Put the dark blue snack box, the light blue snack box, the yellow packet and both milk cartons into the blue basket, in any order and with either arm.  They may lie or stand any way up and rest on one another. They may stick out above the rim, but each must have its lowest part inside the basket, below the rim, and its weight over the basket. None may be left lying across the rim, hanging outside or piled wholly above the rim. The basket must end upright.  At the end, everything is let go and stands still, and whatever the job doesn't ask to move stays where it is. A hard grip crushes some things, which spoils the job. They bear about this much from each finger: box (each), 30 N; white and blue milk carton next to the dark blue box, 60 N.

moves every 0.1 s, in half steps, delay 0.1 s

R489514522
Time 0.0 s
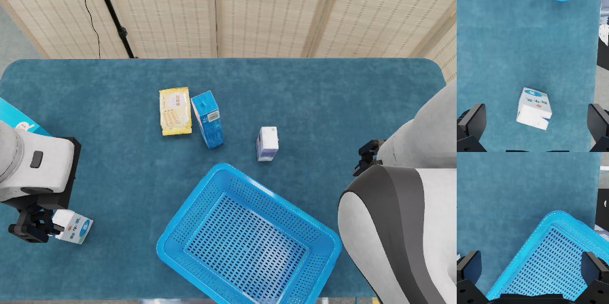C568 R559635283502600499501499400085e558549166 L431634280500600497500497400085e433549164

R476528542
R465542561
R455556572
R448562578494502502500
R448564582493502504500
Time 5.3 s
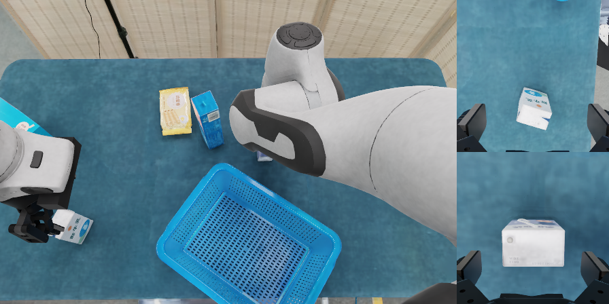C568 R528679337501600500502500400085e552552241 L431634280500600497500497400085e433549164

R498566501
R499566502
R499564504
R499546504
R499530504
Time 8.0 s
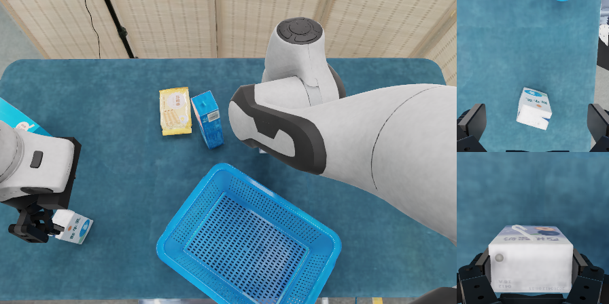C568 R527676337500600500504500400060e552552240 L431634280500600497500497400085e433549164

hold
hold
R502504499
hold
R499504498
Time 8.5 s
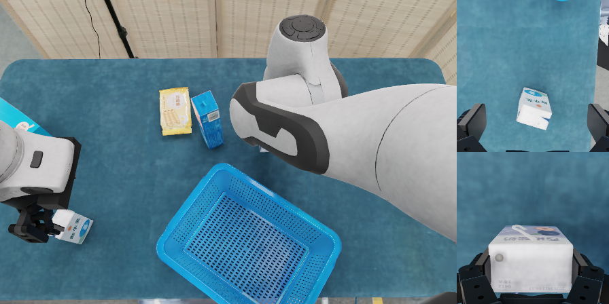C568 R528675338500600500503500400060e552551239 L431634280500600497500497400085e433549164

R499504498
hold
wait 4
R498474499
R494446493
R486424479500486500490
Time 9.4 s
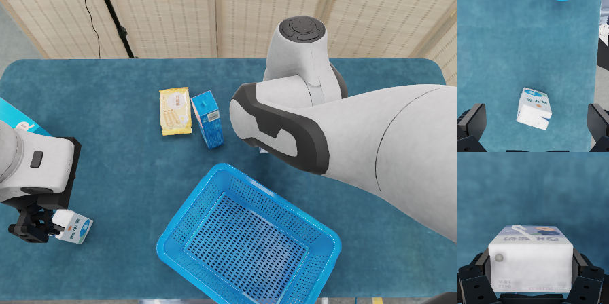C568 R528675337500600499503499400060e552551238 L431634280500600497500497400085e433549164

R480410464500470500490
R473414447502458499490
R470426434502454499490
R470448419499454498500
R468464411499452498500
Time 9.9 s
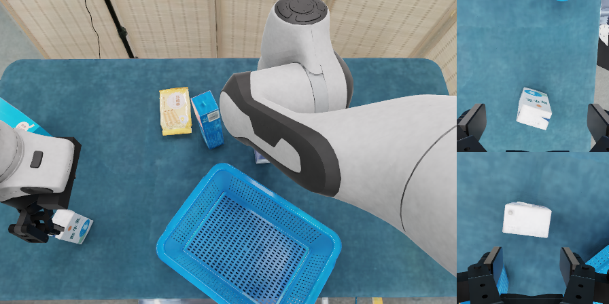C568 R523661332499600501524501403050e552546228 L431634280500600497500497400085e433549164

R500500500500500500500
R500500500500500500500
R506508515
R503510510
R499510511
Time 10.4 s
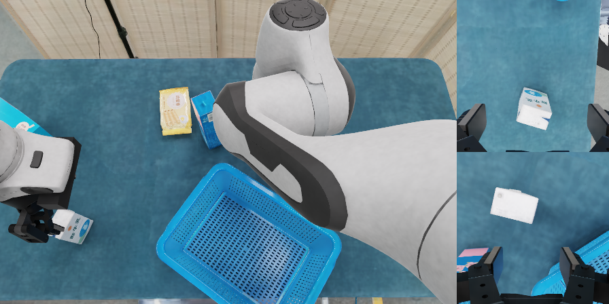C568 R521657326499600501533501406050e552544222 L431634280500600497500497400085e433549164

R498510509
R502518514498484501535
R503524518498468501535
R506530523498456501534
R507532527500452500522
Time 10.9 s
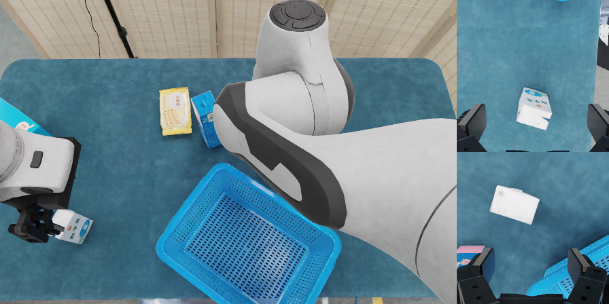C568 R521658326499600500542501409069e552544222 L431634280500600497500497400085e433549164

R508532531500450500510
R508530531500448500500
R508530531500448500500
R509530533502448499500
R508530531501448498500
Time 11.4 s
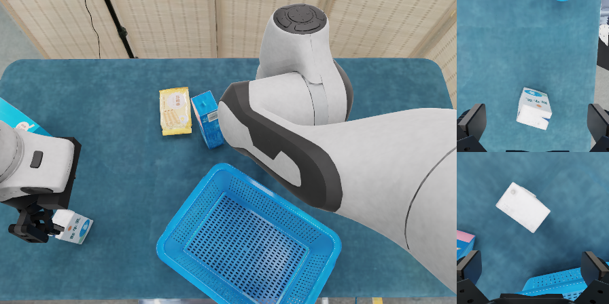C568 R522662328498600499570500428085e552546227 L431634280500600497500497400085e433549164

R508530531501448498500
R508530531501446498500
R510530530501446498500
R510532530503446497500
R510532530503446495500
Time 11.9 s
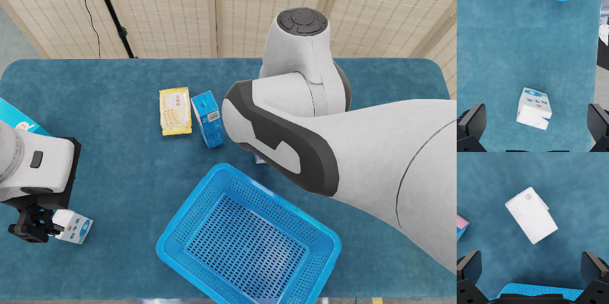C568 R523666330498600498588501452085e552547230 L431634280500600497500497400085e433549164

R508532531503446495500
R508532529503444495500
R508532529503444495500
R510534528503444495500
R509534525503458495500
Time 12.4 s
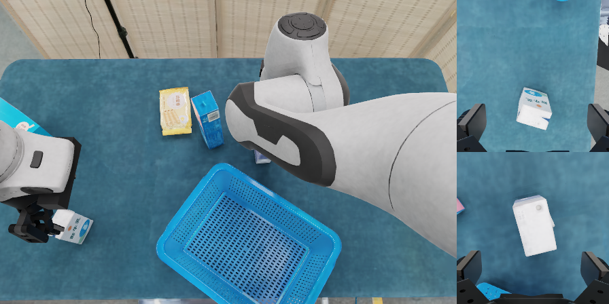C568 R525671333498600498599502489085e553549235 L431634280500600497500497400085e433549164

R506532523503472495500
R506530521503482495500
R503528520503484495500
R503528520503486495500
R505526519503488497500
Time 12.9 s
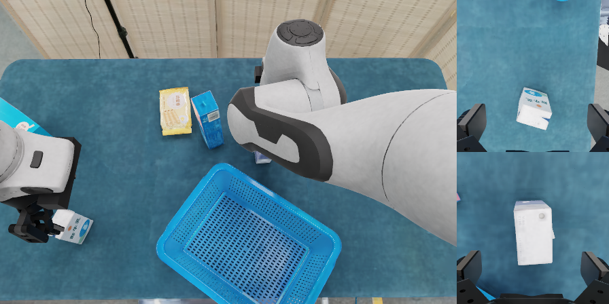C568 R525675334498600498600502504085e553550238 L431634280500600497500497400085e433549164

R505520519503490497500
R505516519503494497500
R505512517503496495500
R502508516503496495500
R502508516503496495500
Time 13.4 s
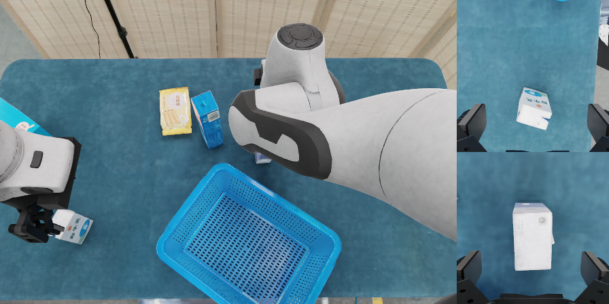C568 R526678334498600498600502508085e553551239 L431634280500600497500497400085e433549164

R502508516
R502508514
R501508510
R500504506
hold
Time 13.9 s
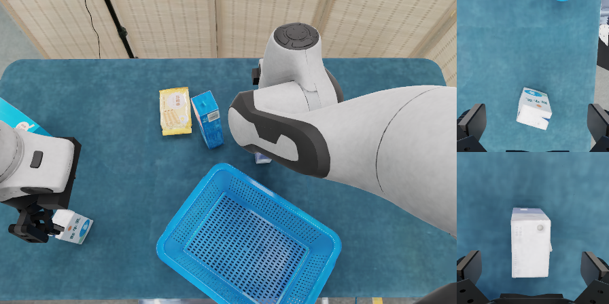C568 R526678336500600499599500510085e553552241 L431634280500600497500497400085e433549164

hold
R499496498
R501496498
R501498496
R501498496
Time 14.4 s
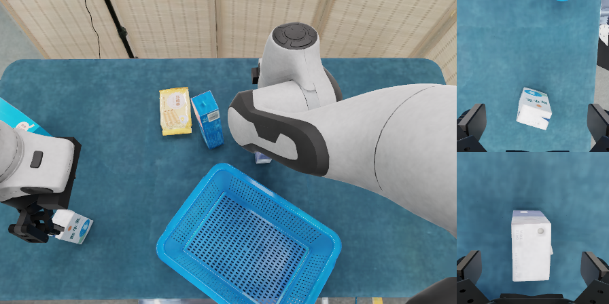C568 R526679337500600499600500509085e553552241 L431634280500600497500497400085e433549164

R501498496
R501498496
R501498496
R501498496
R501516496
R501534496
R500552494
R500566494
R499574496
R499576498
R502556501
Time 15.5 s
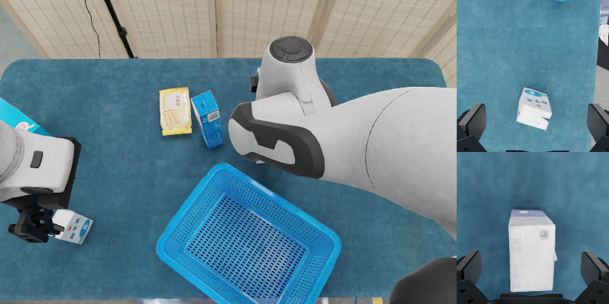C568 R526686336500600499600500509085e553554244 L431634280500600497500497400085e433549164

R502534501
R503514503500498500460
R503502505502498499460
R503500505502498499460
R503498505502498499460
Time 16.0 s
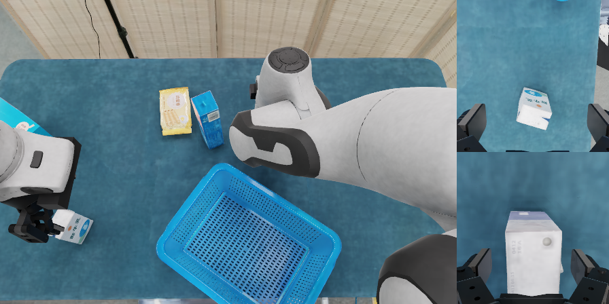C568 R526692335500600499600500509068e553557248 L431634280500600497500497400085e433549164

R503496503502500499474
R503496503502500499486
R505496503500500500490
R505496503500500500490
R503468503500500500490
R503440503
R502412501
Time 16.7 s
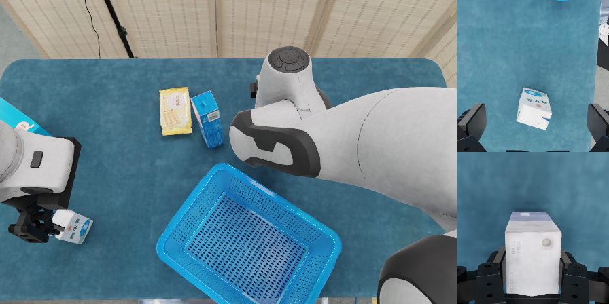C568 R526691336500600499600500509038e553556247 L431634280500600497500497400085e433549164

R502392499
R499412496
R496440493
R494470491
R493490489495498505490
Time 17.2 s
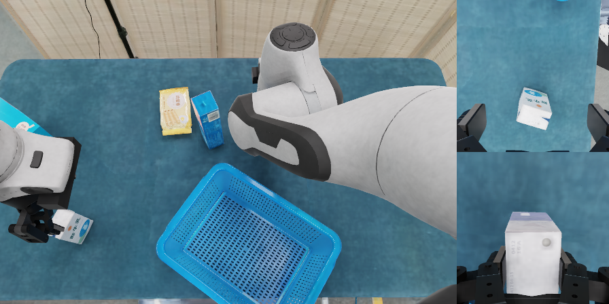C568 R527677337502600501600498509038e553552240 L431634280500600497500497400085e433549164

R496498493497498505490
R499498496
hold
hold
hold
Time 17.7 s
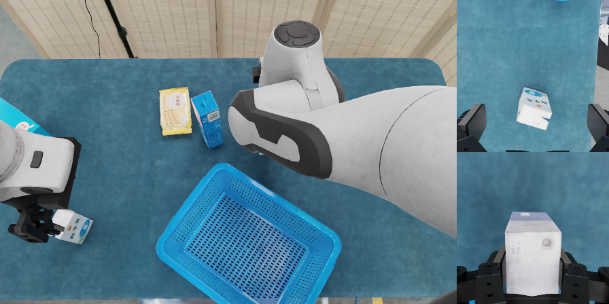C568 R526677336500600500600500510038e553551240 L431634280500600497500497400085e433549164

hold
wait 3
R498472494
R495444491
R489426474500486500490
R481416462500472500490
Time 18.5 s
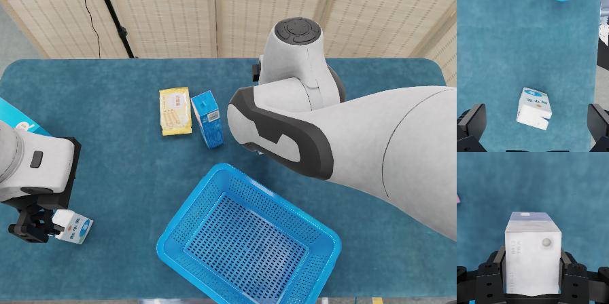C568 R526675336499600500600501510038e553551238 L431634280500600497500497400085e433549164

R473422445500462500490
R470436434501458498490
R467452424501456498490
R466462420501456498490
R466470418499454498490
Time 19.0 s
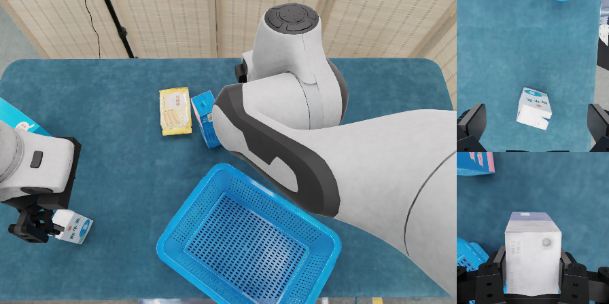C568 R519660326499600500594501534038e552545224 L431634280500600497500497400085e433549164

R463474417500454500490
R461476417500456500490
R459480418502456499490
R459484416502456499490
R459486416502454499490
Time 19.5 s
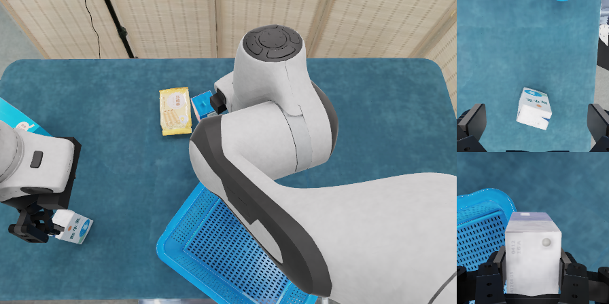C568 R512656311499600499580501560038e551542211 L431634280500600497500497400085e433549164

R459494416502454499490
R459502418502456499490
R461522425502466499490
R464540435502476499490
R475562459504488501490
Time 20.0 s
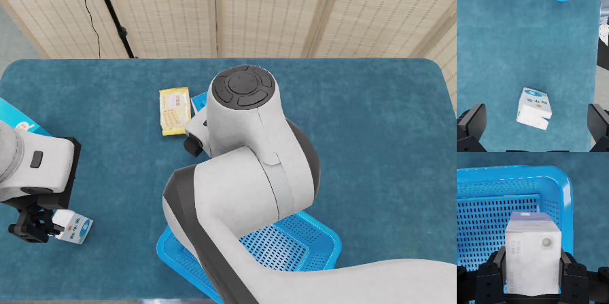C568 R505656297500600498562501579038e550542201 L431634280500600497500497400085e433549164

R482578478504494501490
R488588495
R489596505
R487598512
R487592514
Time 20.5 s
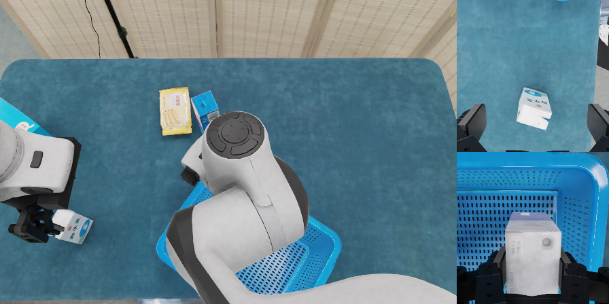C568 R503670289500600500557500582038e549542203 L431634280500600497500497400085e433549164

R488580516
R488556518
R490544517
R492536517
R493534519
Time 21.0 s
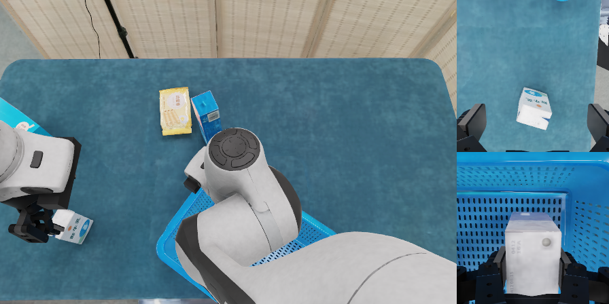C568 R502681289499600498557502582038e548543213 L431634280500600497500497400085e433549164

R494534516
R493534514
R495534514
R495534514
R495534514
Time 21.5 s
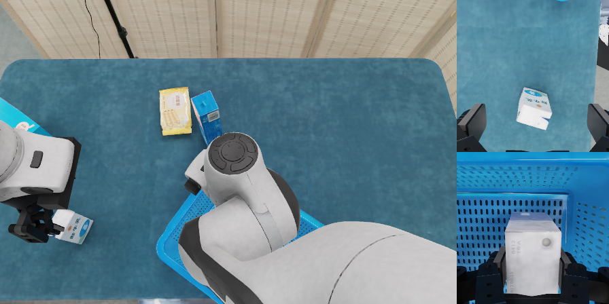C568 R502685289500600499557501582038e547544217 L431634280500600497500497400085e433549164

R495528514
R493522514
R493516514
R494514516
R494512516
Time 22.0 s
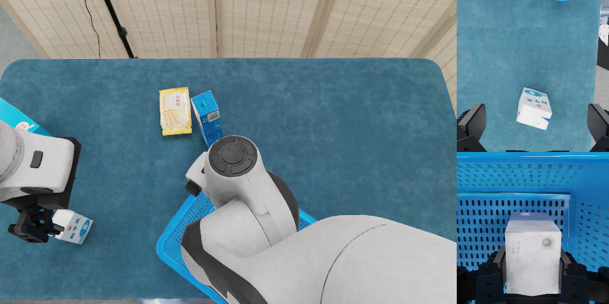C568 R502687289500600498557502582038e547544219 L431634280500600497500497400085e433549164

R494512516
R495512514
R494510510
R494506508
R493500506
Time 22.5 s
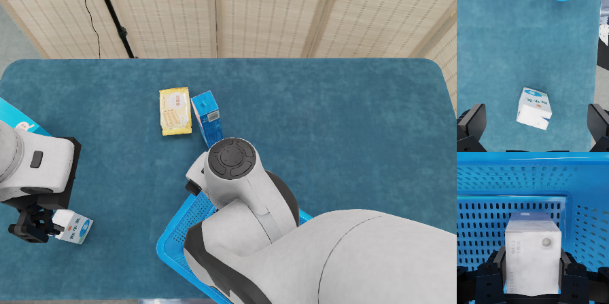C568 R502689290500600500557500582038e547545221 L431634280500600497500497400085e433549164

R495498503
R496496501
R499496498
R501496496
R501498496
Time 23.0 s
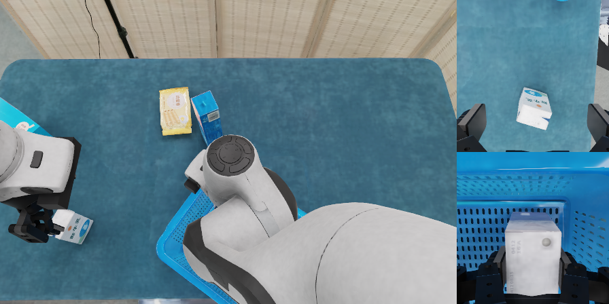C568 R501689291500600500557500582038e547545223 L431634280500600497500497400085e433549164

R501498496
R501498496
R503498497
R503498497
R503498497
R503498497
R503498497500500500520 L502514524500492500500
R503496497500500500520 L503528551500482500500
